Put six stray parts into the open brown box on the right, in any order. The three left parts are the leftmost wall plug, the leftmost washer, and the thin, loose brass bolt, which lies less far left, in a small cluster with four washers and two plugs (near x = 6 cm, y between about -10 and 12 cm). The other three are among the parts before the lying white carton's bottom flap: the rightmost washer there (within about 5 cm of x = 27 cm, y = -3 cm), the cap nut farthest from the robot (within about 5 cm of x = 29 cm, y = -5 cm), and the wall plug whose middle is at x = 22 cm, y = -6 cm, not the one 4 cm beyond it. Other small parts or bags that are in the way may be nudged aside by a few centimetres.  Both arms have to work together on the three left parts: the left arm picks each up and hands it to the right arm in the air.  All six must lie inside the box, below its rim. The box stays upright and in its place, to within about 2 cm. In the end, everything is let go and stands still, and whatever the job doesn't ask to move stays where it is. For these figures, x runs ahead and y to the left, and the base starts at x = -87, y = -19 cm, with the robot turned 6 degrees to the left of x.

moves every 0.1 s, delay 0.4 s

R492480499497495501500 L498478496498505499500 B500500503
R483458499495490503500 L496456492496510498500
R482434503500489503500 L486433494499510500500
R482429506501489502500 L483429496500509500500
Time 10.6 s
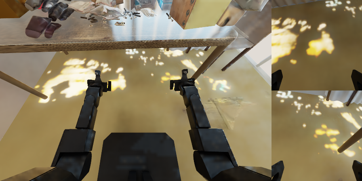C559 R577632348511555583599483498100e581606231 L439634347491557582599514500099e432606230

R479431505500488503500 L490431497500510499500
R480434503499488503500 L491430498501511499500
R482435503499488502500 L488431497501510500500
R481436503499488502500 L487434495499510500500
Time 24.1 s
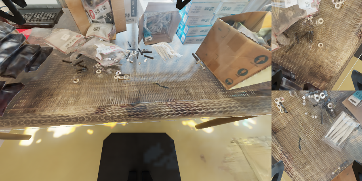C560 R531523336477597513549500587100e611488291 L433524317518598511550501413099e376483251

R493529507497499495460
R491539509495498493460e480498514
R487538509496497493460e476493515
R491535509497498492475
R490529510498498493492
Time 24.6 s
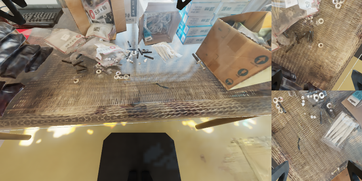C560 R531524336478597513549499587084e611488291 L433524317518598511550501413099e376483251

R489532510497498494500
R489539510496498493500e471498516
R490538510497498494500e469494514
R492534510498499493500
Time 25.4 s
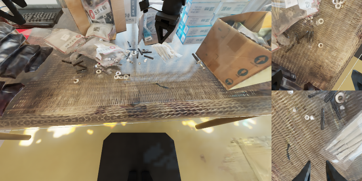C560 R525556342496600501544501590022e594490303 L433524317518598511550501413099e376483251

R496512507
R494509508
R496511506
R496512503
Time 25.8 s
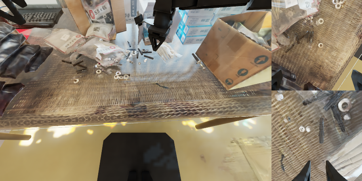C560 R521567345498600499543502590022e586493307 L433524317518598511550501413099e376483251

R496512502e490500503
R496509502e490498503
R497506502
R495505503
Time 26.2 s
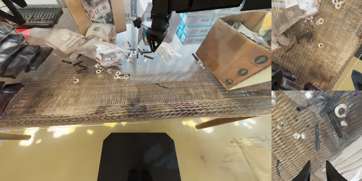C560 R520571348499600500544500590022e582493308 L433524317518598511550501413099e376483251

R496505503
R496505501
R497504500
R497502500
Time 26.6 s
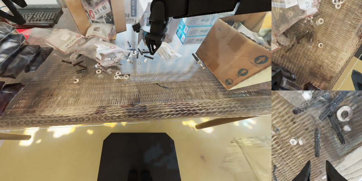C560 R520574349500600500543500590022e580494309 L433524317518598511550501413099e376483251

R498501500
R497501500
R497501500
R498501500
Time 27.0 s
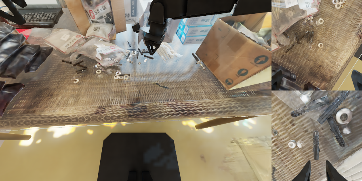C560 R519575349500600500544500590022e579494310 L433524317518598511550501413099e376483251

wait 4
R499503500
R498506500
R497508500
R497508500
R498508501
R500507501
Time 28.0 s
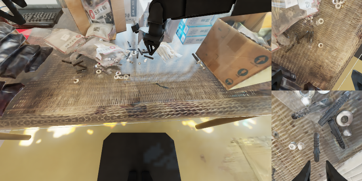C560 R518576349500600500543500590022e578495310 L433524317518598511550501413099e376483251

R500507500
R500507500
R500508500
R500507500
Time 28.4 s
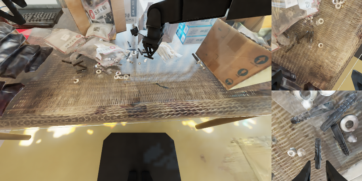C560 R517579349500600500543500590022e577497311 L433524317518598511550501413099e376483251

R500507500
R499506501e502510501
R499506500e503510501
R499510499
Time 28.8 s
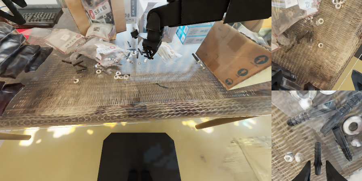C560 R518582349500600500543500590022e577498311 L433524317518598511550501413099e376483251

R500500500500500500500
R500500500
hold
hold
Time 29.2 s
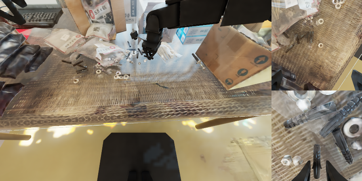C560 R517583350501600501542499591022e577500312 L433524317518598511550501413099e376483251

R500500500500500500478
R499500500500500500478
R500500500500500500492
R500500500500500500493
R500500500500500500493
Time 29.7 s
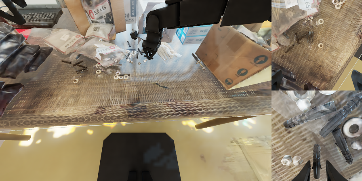C560 R517583350501600501542499591022e577500312 L433524317518598511550501413099e376483251

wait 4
R503479496
R505456492
R508440487501500503493
R513432490504501504493
R525445482503502504493
R531456476502502504493e539465469
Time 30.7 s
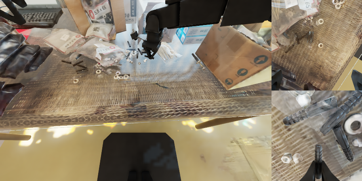C560 R518583349503600500542499591009e577500312 L433524317518598511550501413099e376483251

R532466474501502504493e537470468
R532473479503502502493
R529481477501501503493
R519490484
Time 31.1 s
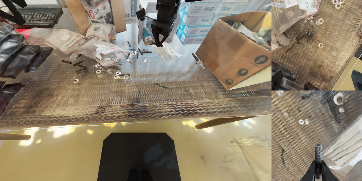C560 R525560343499600501545499589009e589487304 L433524317518598511550501413099e376483251

R519487485501501502493
R522482482501502502493e523487473
R531478478501503503493e531487465
R521485487502502502493
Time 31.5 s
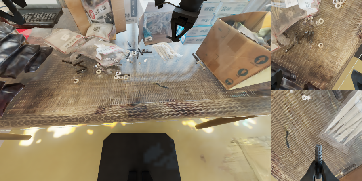C560 R537551336495600504548499588009e602480293 L433524317518598511550501413099e376483251

R518487485501501502493
R522485481501501502493
R530479478502503504493
R520485485501503503493
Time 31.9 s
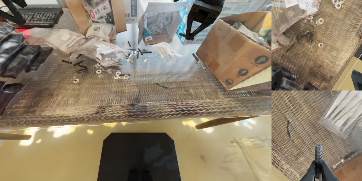C560 R546546331493600506551499586009e611477284 L433524317518598511550501413099e376483251

R517488486501501503493
R521486483501500502493
R531481481502503504493
R519486488501503504493
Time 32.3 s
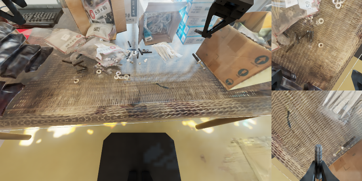C560 R555541326491599507554499584009e620477275 L433524317518598511550501413099e376483251

R520490491
R526489492501500501493
R536486494503503503493
R525490497502504503493
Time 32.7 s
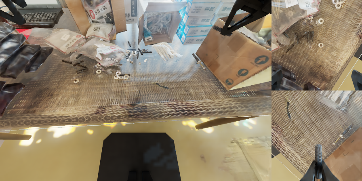C560 R563537322489599508556499583009e627479266 L433524317518598511550501413099e376483251

R524493502501503502493
R530494503e507504484
R539493507502503502493
R528494505502504502493
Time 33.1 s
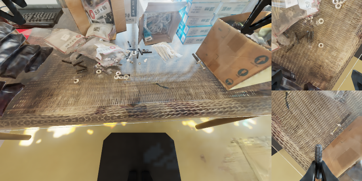C560 R572534318487599508555500583009e633483257 L433524317518598511550501413099e376483251

R526496506502503502493
R530496507
R540497510501503501493
R528499507500504501493
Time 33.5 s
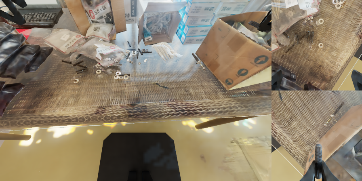C560 R585532319486599508557501582009e636485251 L433524317518598511550501413099e376483251

R527498507501503502493
R531498506
R540497509501504501493
R527495506501504501493
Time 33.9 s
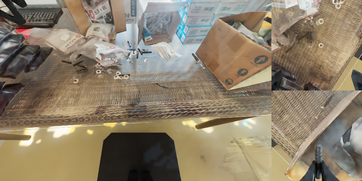C560 R595532322486599509557500582009e638487249 L433524317518598511550501413099e376483251

R526497506501503502493
R530498506
R539499510501503502493
R525498507501503501493
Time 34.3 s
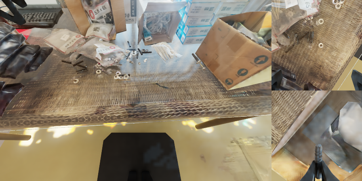C560 R607533325487599509557500582009e638487249 L433524317518598511550501413099e376483251

R517509506
R514523504
R519528503
R513516502
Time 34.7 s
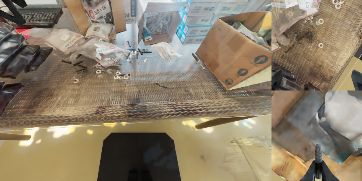C560 R619533327486598510557500582009e638487249 L433524317518598511550501413099e376483251

R506513500e504513500
R502515500e505515499
R499516498
R499511498
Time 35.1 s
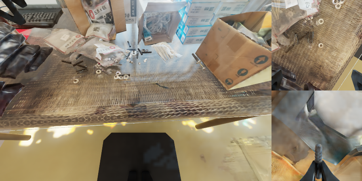C560 R624540329486599510557499582009e638489251 L433524317518598511550501413099e376483251

R497507499
R498507498
R499506498
R499505498
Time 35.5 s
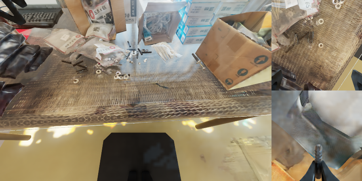C560 R626547330487599509558500581009e639493252 L433524317518598511550501413099e376483251

R498506498
R498506498
R498503498
R498499499
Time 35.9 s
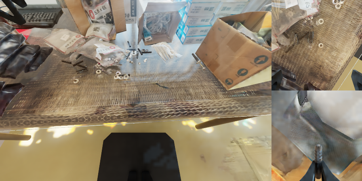C560 R626551330487599510558500581009e639494252 L433524317518598511550501413099e376483251

R498497499
R498497499
R498497499
R498497499
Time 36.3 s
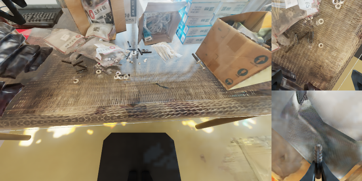C560 R626553330487599509558500581009e639495252 L433524317518598511550501413099e376483251

R498498499
R499498500
hold
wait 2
R500500500500500501517
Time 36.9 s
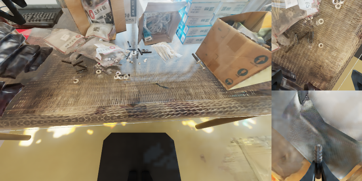C560 R626553329486599510558500582009e639495252 L433524317518598511550501413099e376483251

R500500500500500501517
R500500500500500500514
hold
hold
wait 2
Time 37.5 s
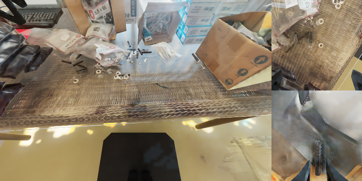C560 R625553329486599510558500582023e639495252 L433524317518598511550501413099e376483251

R500477500
R500455500
R490446502
R478452500
R465473495
R461488492499497497500
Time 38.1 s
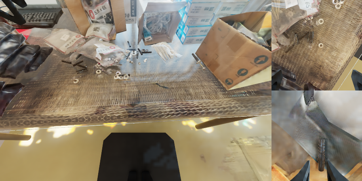C560 R625548328485598508558502582024e639493251 L433524317518598511550501413099e376483251

R459501489498497499500
R459502489499496498500
R460499489500496498500
R461500489500497498500e501503502
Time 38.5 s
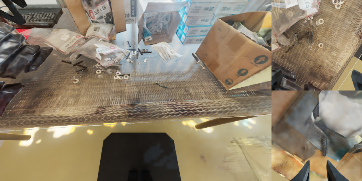C560 R617531328484598512560500580024e638486248 L433524317518598511550501413099e376483251

R474500493500497498500e501505503
R472502493500496499500
R470505492
R461503489499497498500
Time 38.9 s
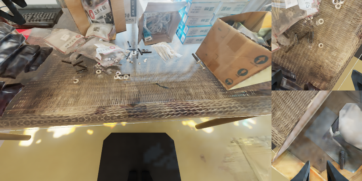C560 R603531324484598510560501580024e638486247 L433524317518598511550501413099e376483251

R472501493500496497500
R472501495500495497500
R467501496500497498500
R458501494500495497500
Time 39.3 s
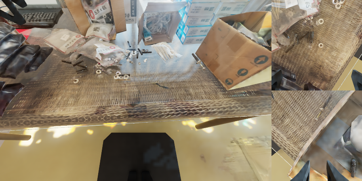C560 R592531321483598510561502579024e638486248 L433524317518598511550501413099e376483251

R457505498500493497500e486489525
R460508503499492497500e483490529
R462513506498492497500
R465514512499491496500
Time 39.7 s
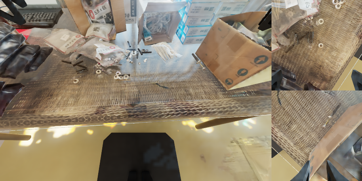C560 R581532320485598510560501580024e635483252 L433524317518598511550501413099e376483251

R468515517499490496500
R471516521499491496500
R474515525499492496500
R475515526499491497500
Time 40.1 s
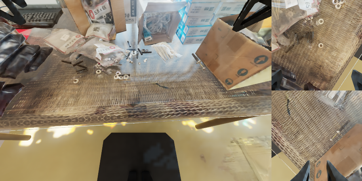C560 R568533321485598509554500584024e630479260 L433524317518598511550501413099e376483251

R474515528499491497500
R485510519500495497500
R484510519501495497500
R480512522500492498500
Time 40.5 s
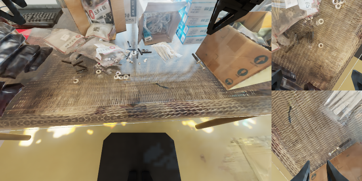C560 R555539328488599506540499592024e619476275 L433524317518598511550501413099e376483251

R473517527499491496500
R482512518500495497500
R483509518500496498500
R481511522500493498500
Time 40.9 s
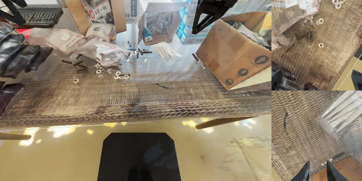C560 R548543336490599504531499595024e610476285 L433524317518598511550501413099e376483251

R473517528500492496500
R480513517500495497500
R483511519500495498500
R481513522500493498500
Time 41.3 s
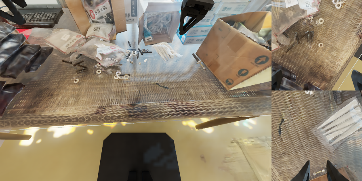C560 R540547343493600502521499598024e601478293 L433524317518598511550501413099e376483251

R473519528500493497500
R480514516500495497500e468506515
R485516517501498498500e473508512
R489522518500497497500
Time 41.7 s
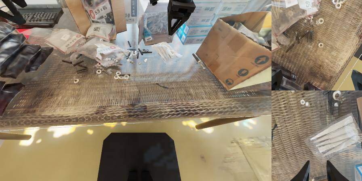C560 R533551350496600501511499599024e590481301 L433524317518598511550501413099e376483251

R485527521500497497500
R487526511499497497500
R493521508
R497518508
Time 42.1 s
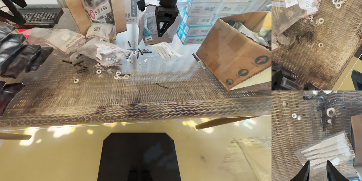C560 R524556357497600501503499600024e578486307 L433524317518598511550501413099e376483250

R497518507
R494520502
R495517501
R497513503
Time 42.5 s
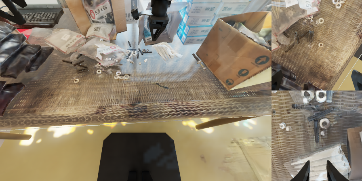C560 R520564361498600500500500600024e571492311 L433524317518598511550501413099e376483251

R498512503
R497513502
R496513501
R497513501e496511503
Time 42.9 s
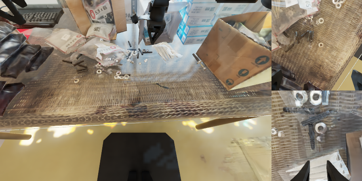C560 R519569362498600500501500600024e569494312 L433524317518598511550501413099e376483251

R498510500e498509502
R496507499
R497502500
R498501500
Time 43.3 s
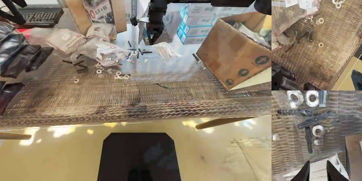C560 R519572364499600500501500600024e567497313 L433524317518598511550501413099e376483251

R498502500
R498501500
R497501500
R497501500
R498501500
hold
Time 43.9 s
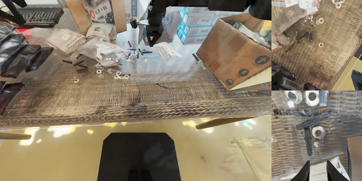C560 R519574364499600500501500600024e567499313 L433524317518598511550501413099e376483251

hold
hold
hold
hold
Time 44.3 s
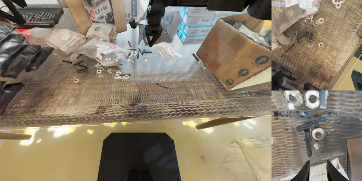C560 R518573364499600500500500600024e566499313 L433524317518598511550501413099e376483251

hold
R504507499500502500484
R507513499500503500484
R507514497500503500494
R507513497
R506510497
R504510498
R504510498
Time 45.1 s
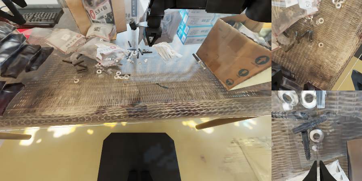C560 R518576364500600501503499600004e567500314 L433524317518598511550501413099e376483251

R504510498
R504509499
R504507499
R504505499e504507500
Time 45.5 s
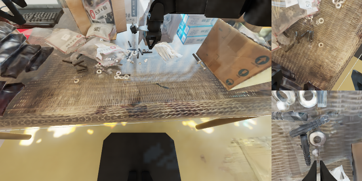C560 R518580364500600501503499600005e567502314 L433524317518598511550501413099e376483251

R504503500e504505500
R502502499
R504500500
R504500500
